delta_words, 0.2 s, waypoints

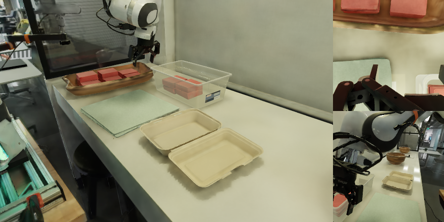R -123 275 1049, -21 93 31, 82 -1 58, 88. Camera 409, -2 45 89, 100 5 0

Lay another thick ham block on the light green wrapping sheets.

R left 48 away 12 tipaway 5 cw 3 tipleft 4
